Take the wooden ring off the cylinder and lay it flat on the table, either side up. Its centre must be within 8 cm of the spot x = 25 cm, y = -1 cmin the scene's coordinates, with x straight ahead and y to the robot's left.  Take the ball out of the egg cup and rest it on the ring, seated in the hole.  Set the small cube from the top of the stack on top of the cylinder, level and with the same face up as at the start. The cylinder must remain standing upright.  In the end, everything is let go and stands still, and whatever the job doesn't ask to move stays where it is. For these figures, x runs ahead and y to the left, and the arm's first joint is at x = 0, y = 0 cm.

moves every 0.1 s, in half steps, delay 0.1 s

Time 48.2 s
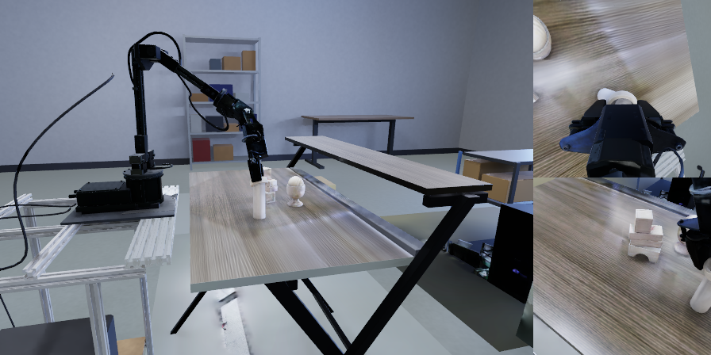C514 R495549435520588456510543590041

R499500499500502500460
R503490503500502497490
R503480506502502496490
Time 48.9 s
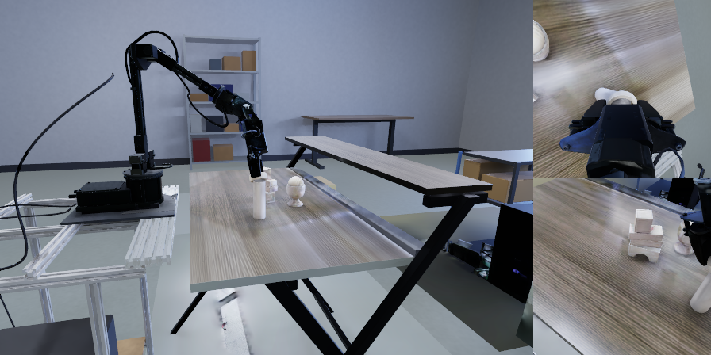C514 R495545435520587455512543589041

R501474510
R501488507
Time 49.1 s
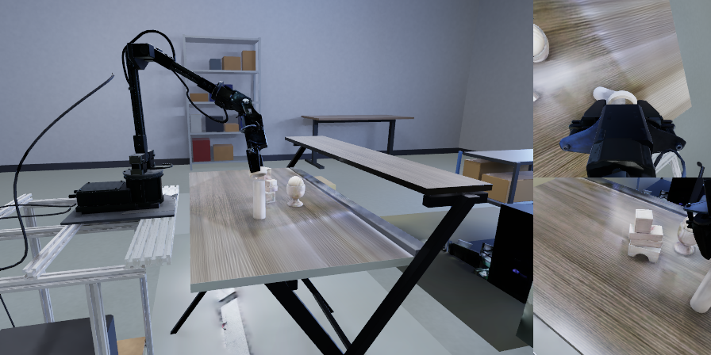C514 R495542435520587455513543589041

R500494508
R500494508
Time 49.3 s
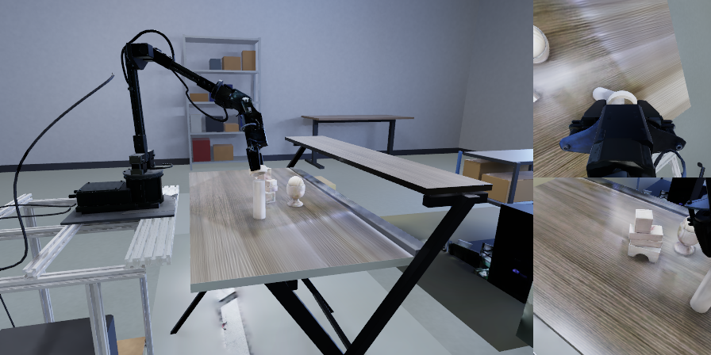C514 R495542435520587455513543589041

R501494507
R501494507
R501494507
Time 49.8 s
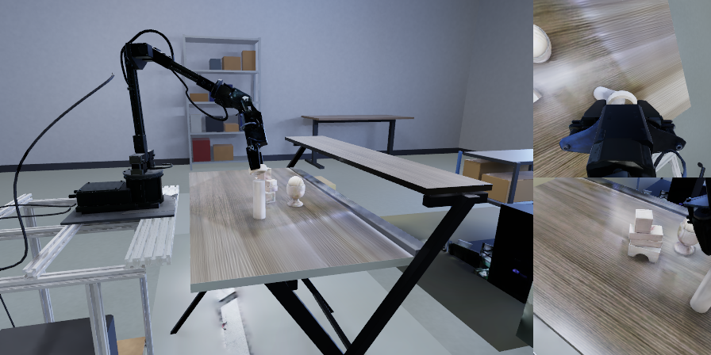C514 R495542436520587455513543590041

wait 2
R495498512501500501490
R489498524506500503490
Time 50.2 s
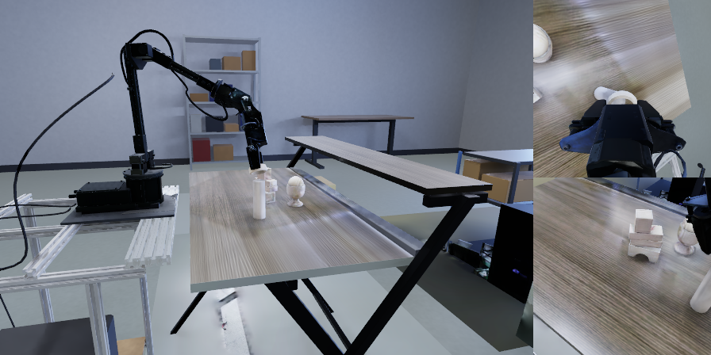C514 R494542436520588456512543590041

R483512537512498505490
R476526546515498508490
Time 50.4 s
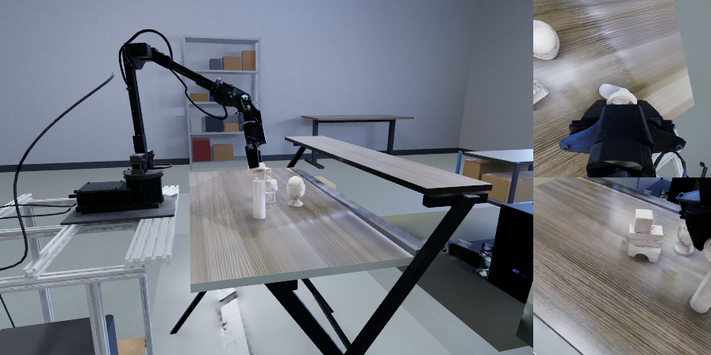C514 R493541440520589460512538592041

R473536548518498511490
R474542545521498511490
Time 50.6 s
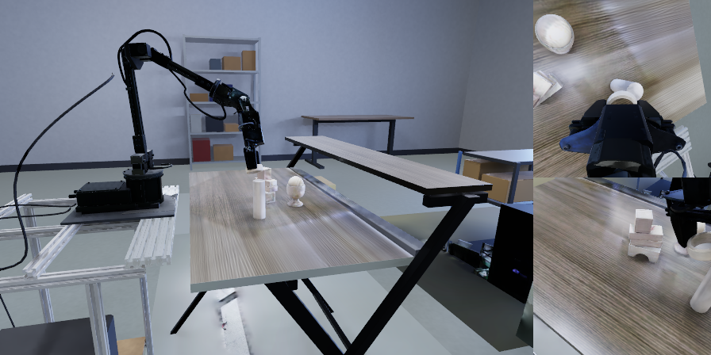C514 R491544445516593466511533594041

R474546543522498512490
R474548543523496514490
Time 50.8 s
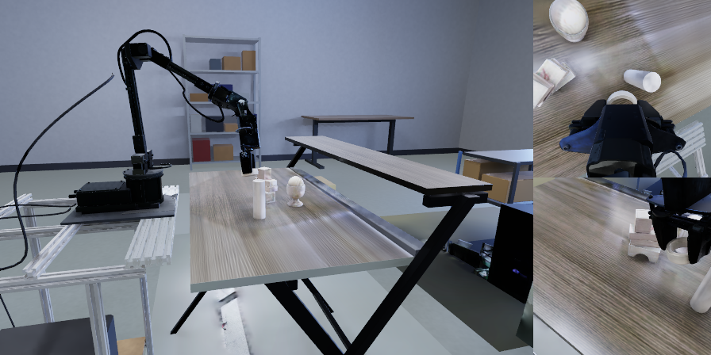C514 R488548449513596474510525596041

R477552543522496512490
R477554540522498512490
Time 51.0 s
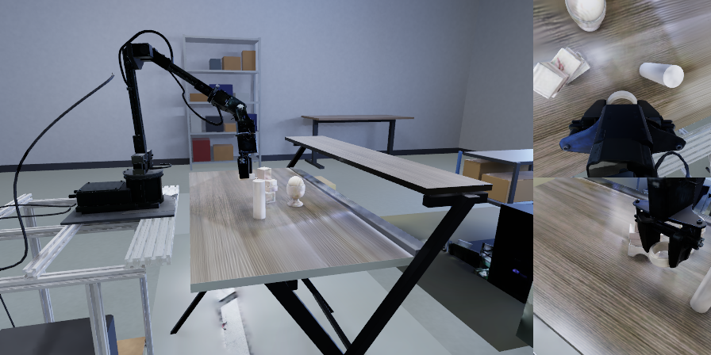C514 R486552454509598482508517598041

R478554533519498512490
R482548525514500509490
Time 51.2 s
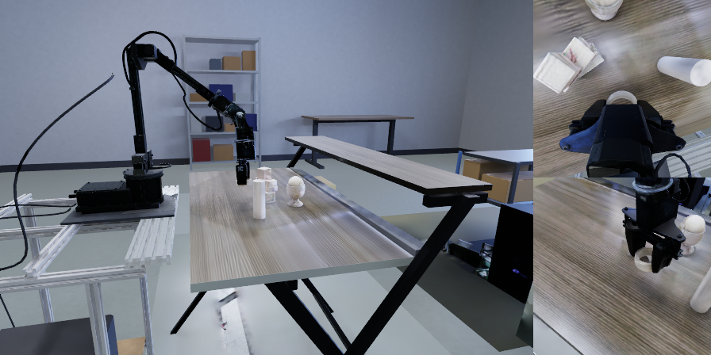C514 R484557458506599490506509599041

R485538519510500508490
R488534514507498507490
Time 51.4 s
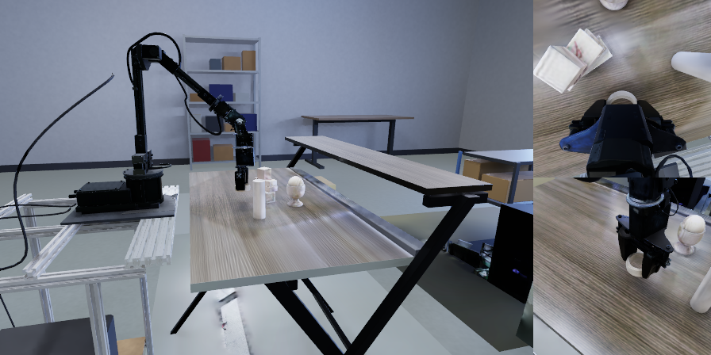C514 R483560460503600494506506600041

R491532508504500504490
R491530505504500504490
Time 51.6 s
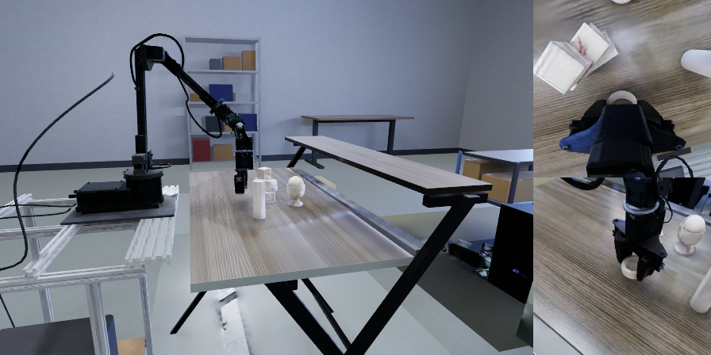C514 R483563461502600496505504600041

R491526505
R494516503
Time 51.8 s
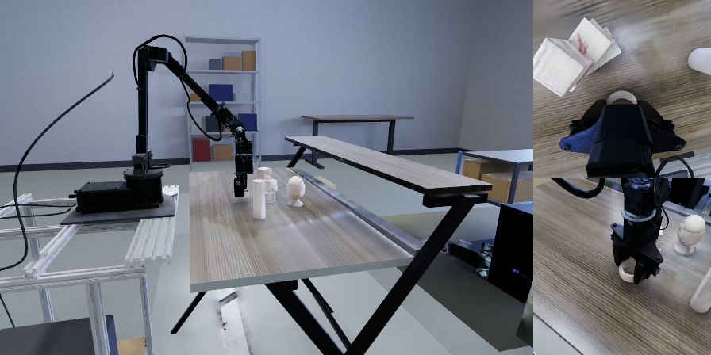C514 R482565462501600498505502600041

R494516500
R496520498
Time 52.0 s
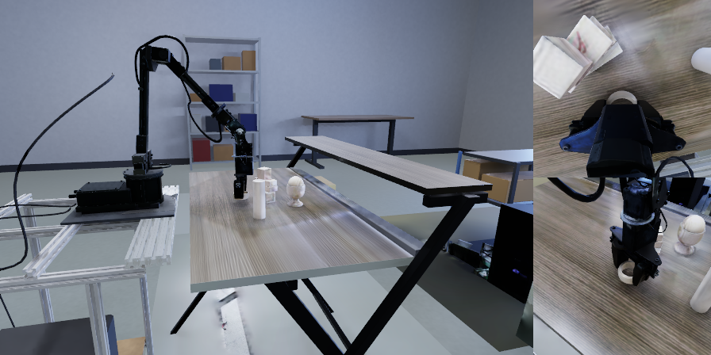C514 R482566462501600498505502600041

R494522500
R494518500
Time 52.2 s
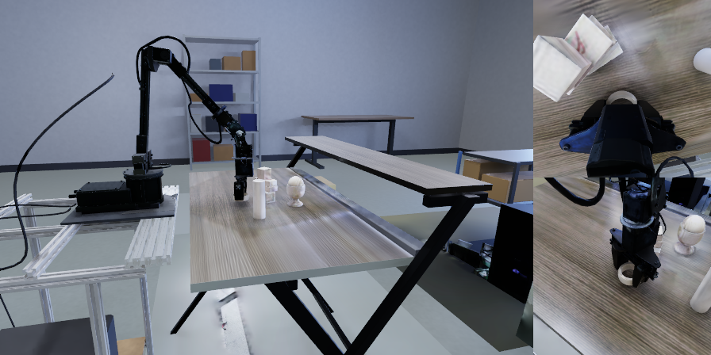C514 R482567462501600498505502600041

R494512500
R496510498
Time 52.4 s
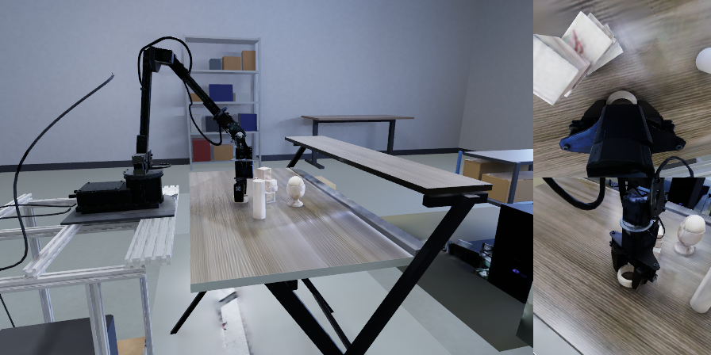C514 R482568462501600498505502600041

R496510498501502501516
R496510498501502501516
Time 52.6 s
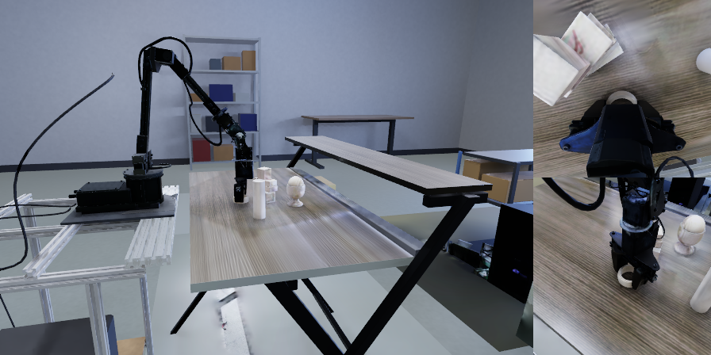C514 R482568462501600498505502600042

R497508497500502500513
R497508497
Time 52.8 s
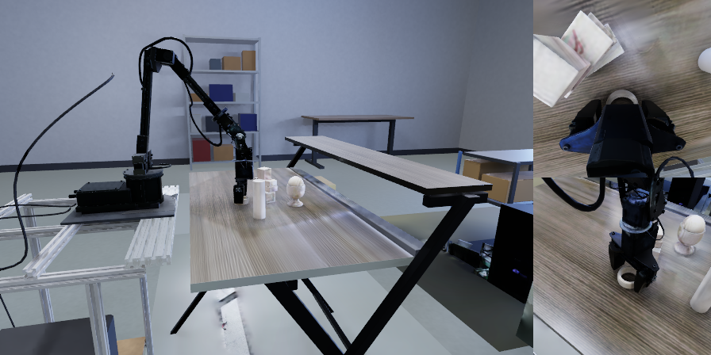C514 R482568462501600498505502600055

R494508497
R494506497
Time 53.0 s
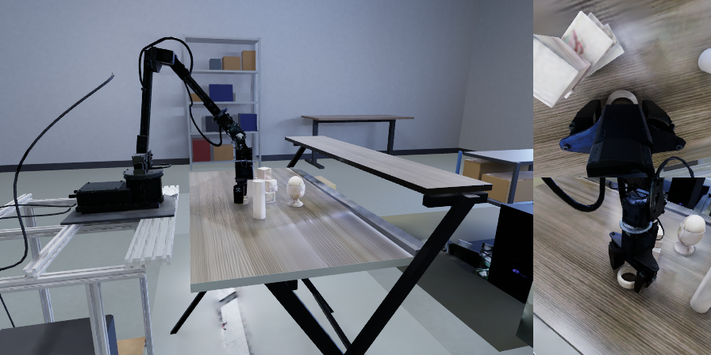C514 R482569462501600498505502600055

R499504499
hold
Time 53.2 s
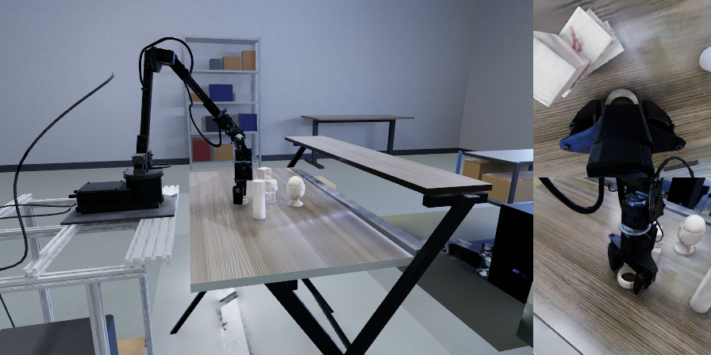C514 R482569462501600498505502600055

hold
hold
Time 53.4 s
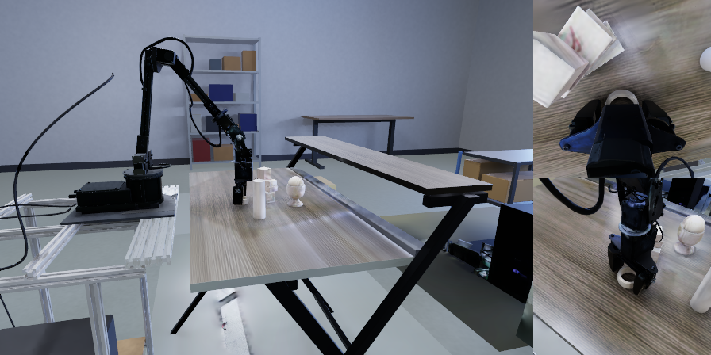C514 R481569462501600498505502600055

hold
R500482497
R503466497
R508450485501500499500
R514436471
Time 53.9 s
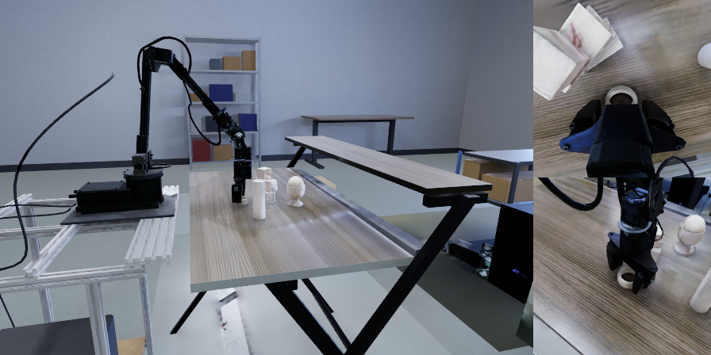C514 R480566462499600498503502600055

R527432465500500494500
R534434466500500494500
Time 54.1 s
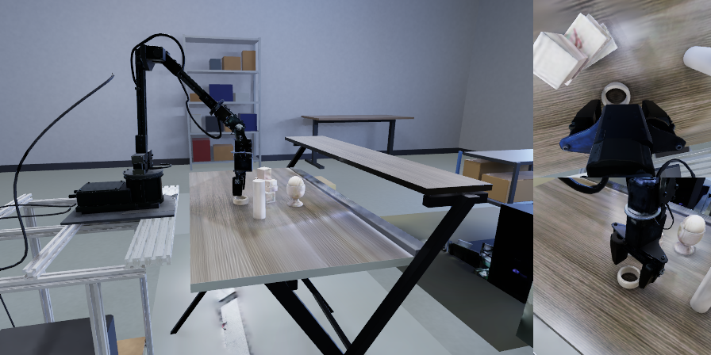C514 R483559458500600498503502600055

R544440474502498496500
R551446476501496499500
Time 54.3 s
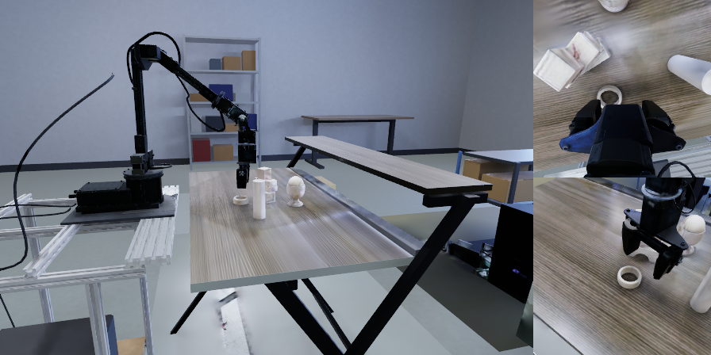C514 R487553456501600498501502600055

R559454485501496499500
R561462490501496499500
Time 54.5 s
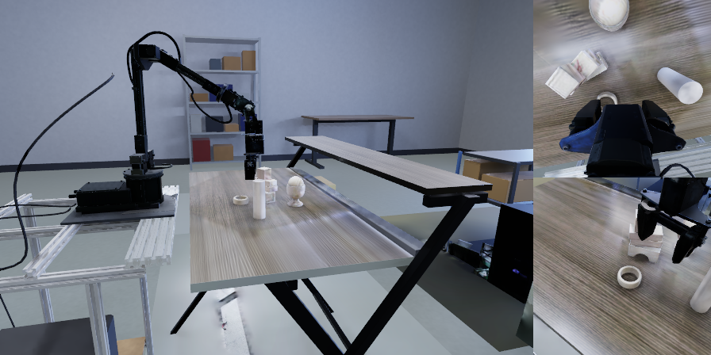C514 R493548454503600498499502600055

R564470496
R567476499501496501500
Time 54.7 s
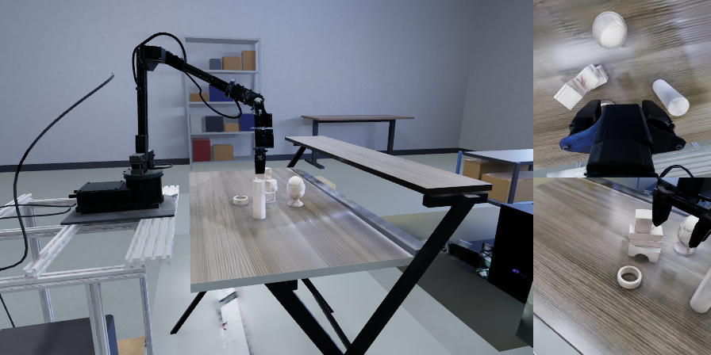C514 R499544454503600498498502600055

R568482503501494501500
R568488509
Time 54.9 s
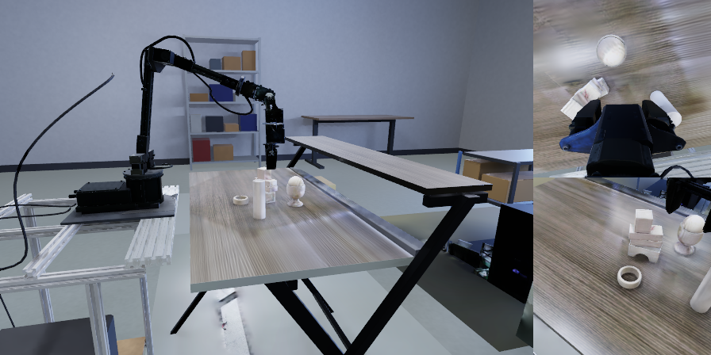C514 R506542455503600499496501600055

R562496514501496504500
R552502515
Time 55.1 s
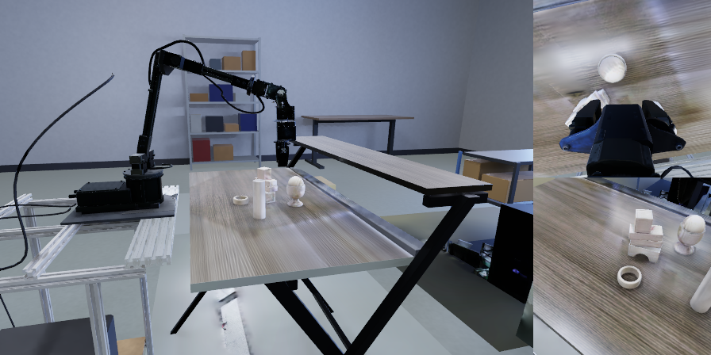C514 R513541455503600499496501600055

R540504515501496501500
R526512517
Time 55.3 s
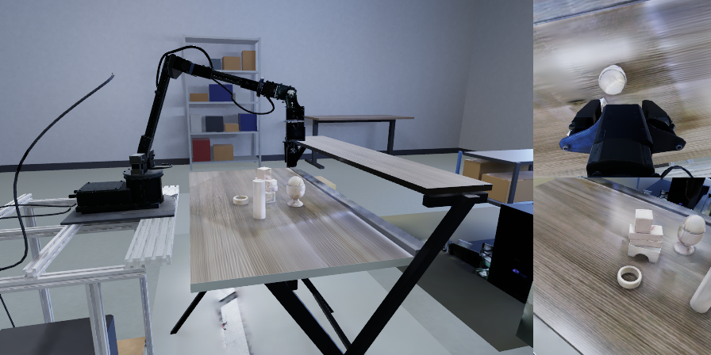C514 R517542455503600499496501600055

R515518519
R509518519
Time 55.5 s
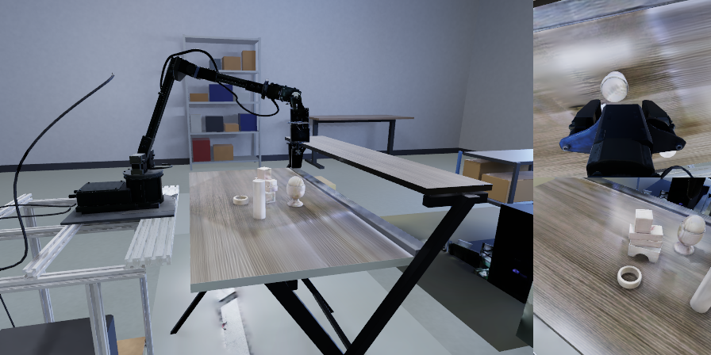C514 R518544456501600499495501600055

R509512516
R507504510
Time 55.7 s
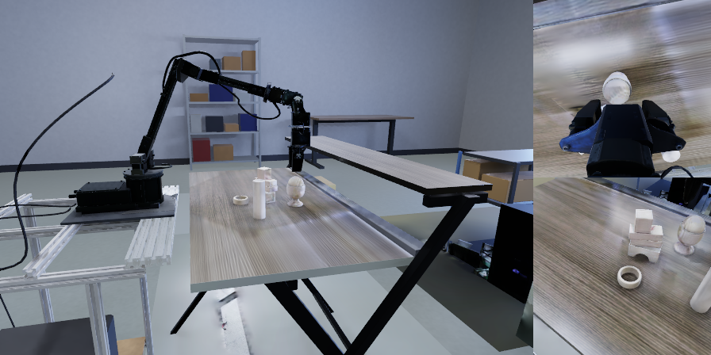C514 R519546457500600499494501600055

R502504509
R501508507
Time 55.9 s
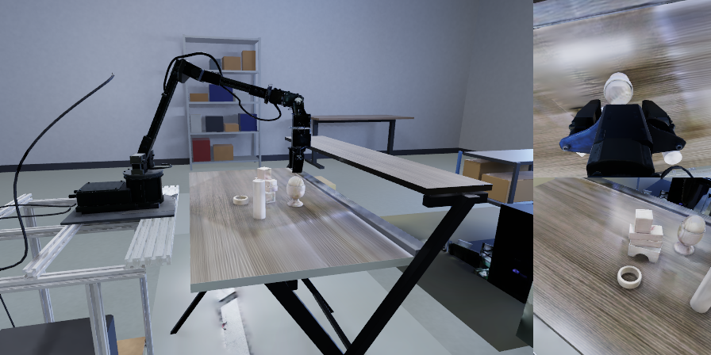C514 R519546457500600499494501600055

R501512507
R498514507500498503500
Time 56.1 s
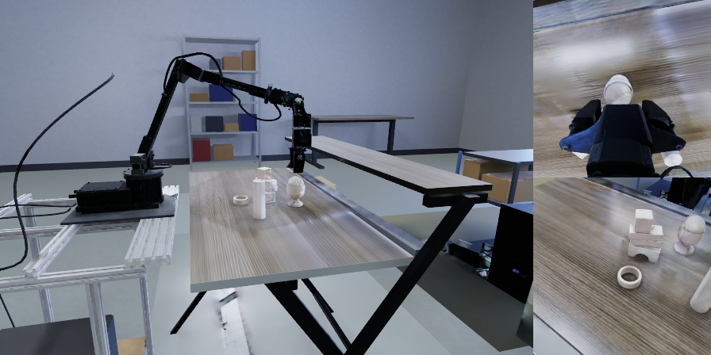C514 R520547457502600499494501600055

R497512506
R498504507
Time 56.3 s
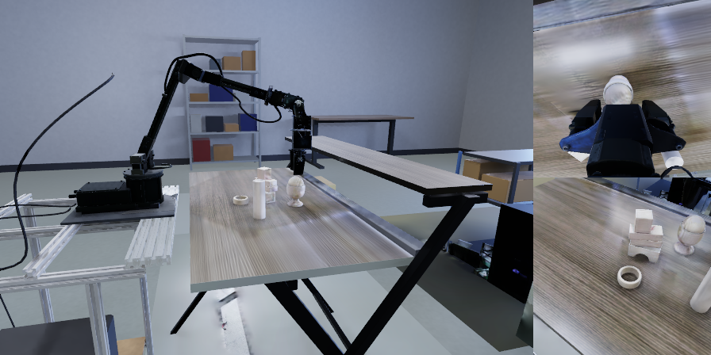C514 R519548457500600499494501600055

R500500506
R500500506
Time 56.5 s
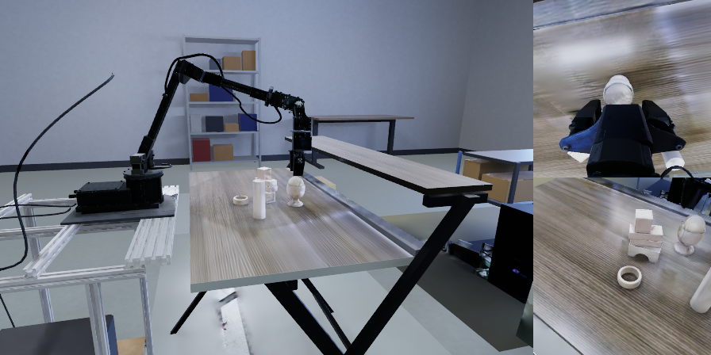C514 R519548458500600499493501600055

R500500506
R500500506
R498500504
hold
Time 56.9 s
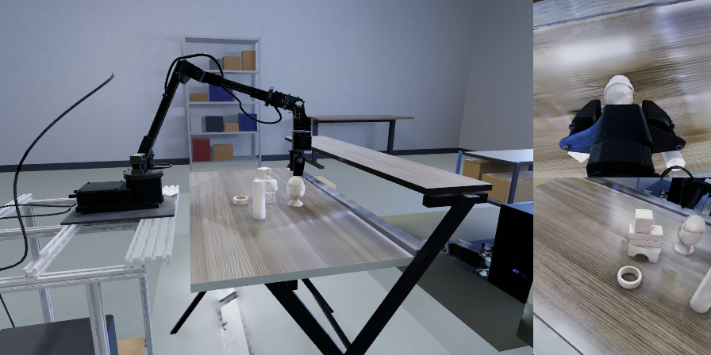C514 R519548458500600499493501600055

hold
hold
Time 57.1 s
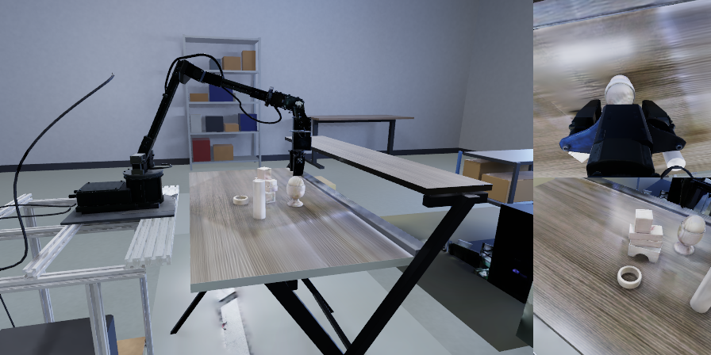C514 R519548458500600499493501600055

hold
R501508501
R500514503
R499524501
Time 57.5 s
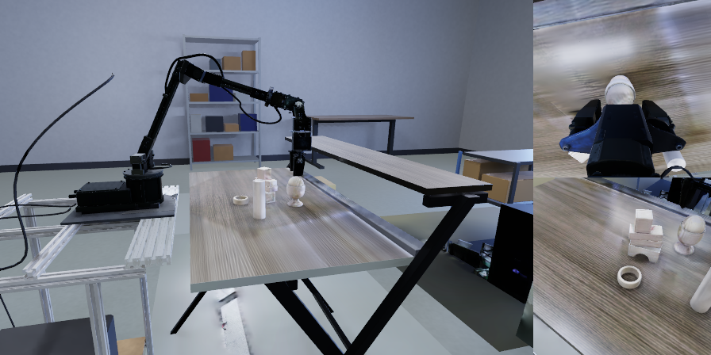C514 R519549458500600499493501600055

R499528501
R499524501
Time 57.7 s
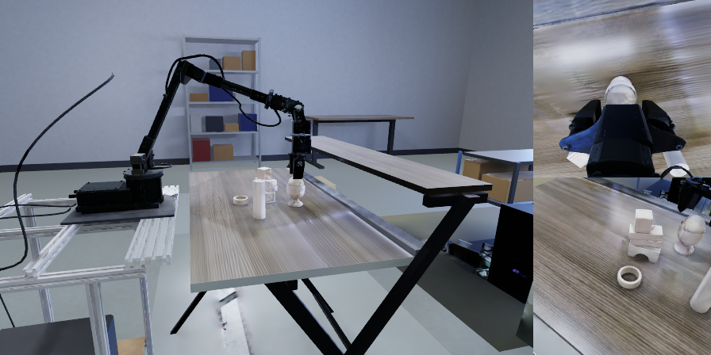C514 R519552458500600499493501600055

R499522501
R500516500
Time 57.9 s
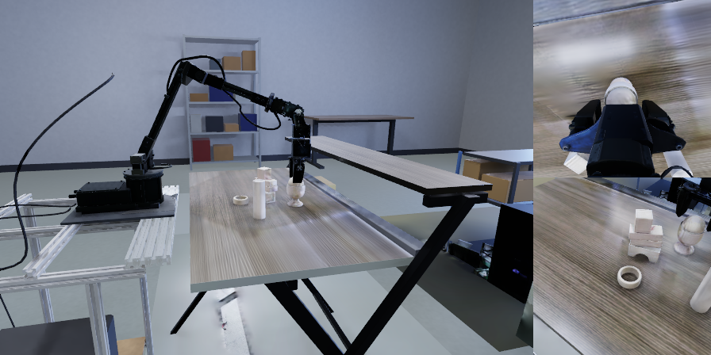C514 R519554459500600499493501600055

R500512500
R500506500500500500460
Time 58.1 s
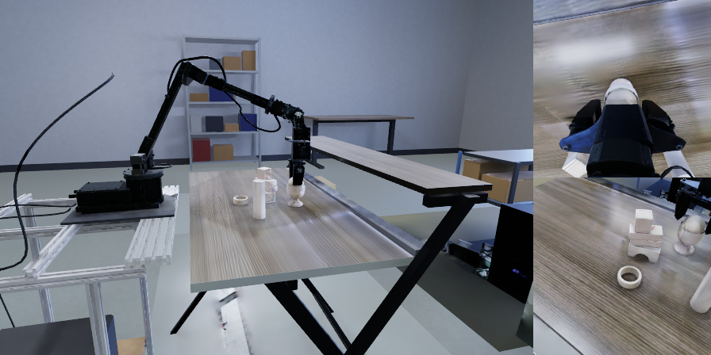C514 R519555459500600499492501600055

R500504500500500500460
R499502501500500500460
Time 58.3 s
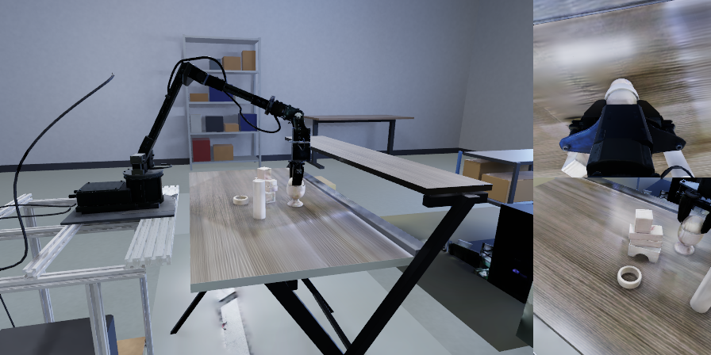C514 R519555459500600499492501600040

R500502500500500500461
R500502500500500500461
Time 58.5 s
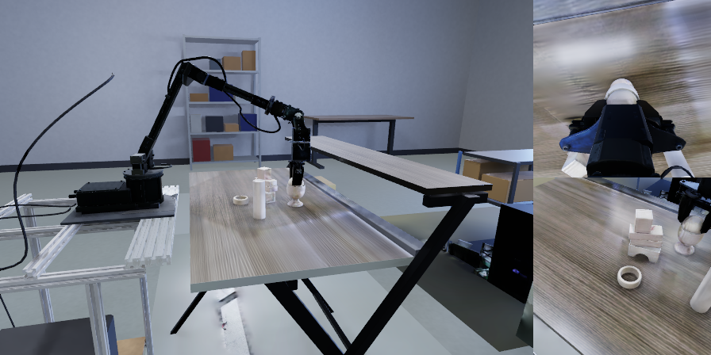C514 R519555459500600499492501600040

R500502500500500500461
R503490500
R504480499500500497490
R504470499
R504464499
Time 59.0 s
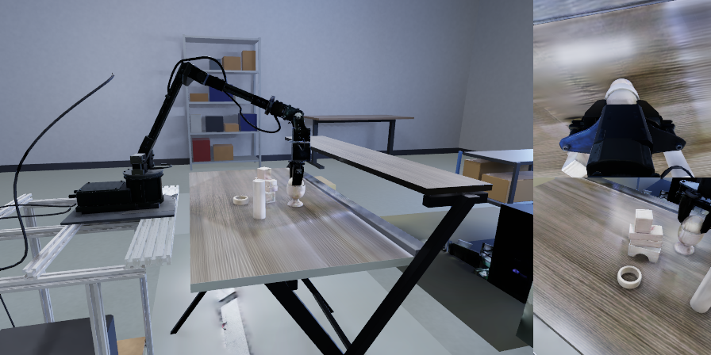C514 R519555459500600499492501600040

R501458499
R499456499
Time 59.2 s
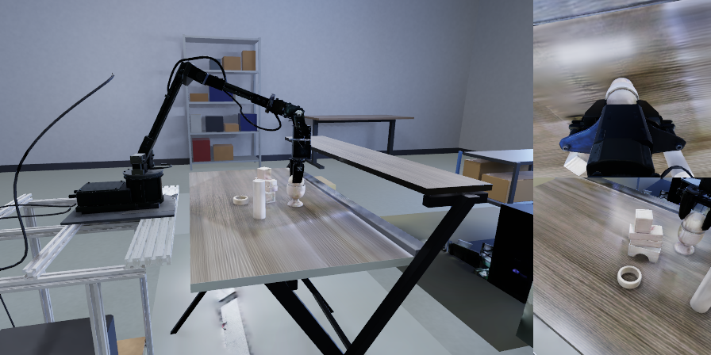C514 R519552459500600499492501600040

R500468497
R501482499
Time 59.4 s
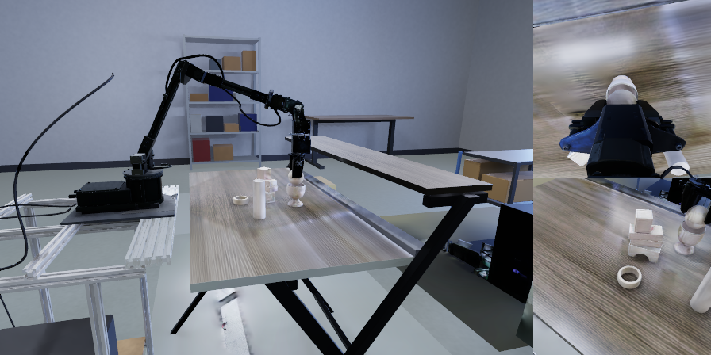C514 R519549459500600499492501600040

R501490499
R500490497
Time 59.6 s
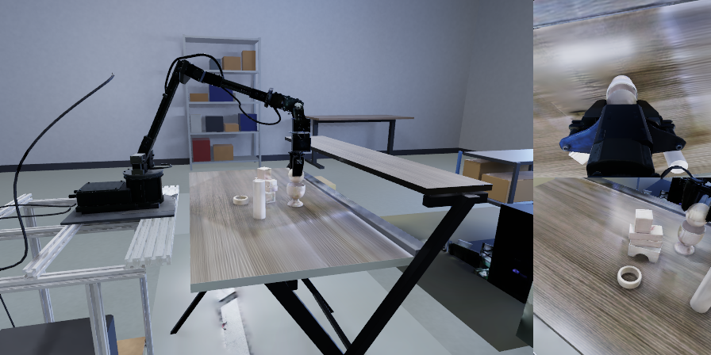C514 R519549459501600499492501600040

R501490499
R501490499
R501492499
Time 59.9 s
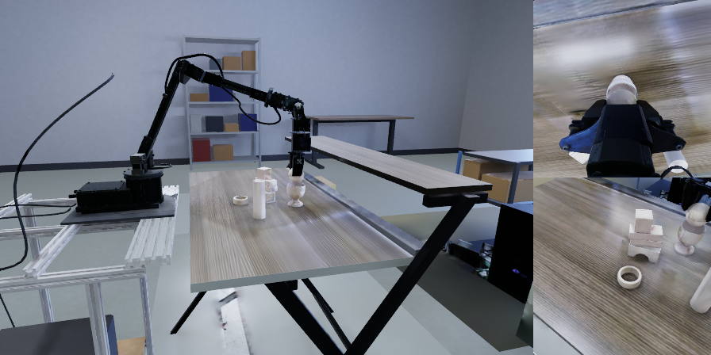C514 R519549459500600499492501600040

R500496500
hold
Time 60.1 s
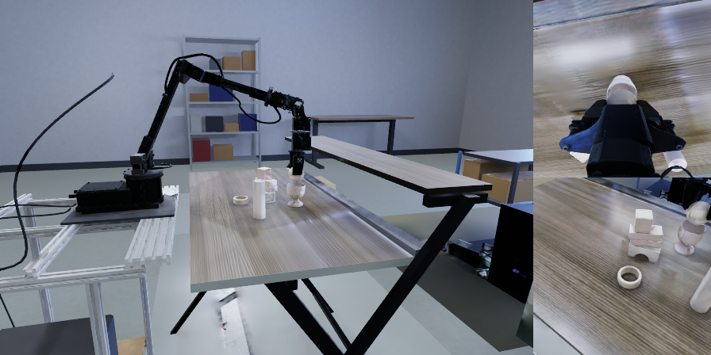C514 R519548459501600499492501600040

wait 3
R483496496499496501490
R466494493499494501490
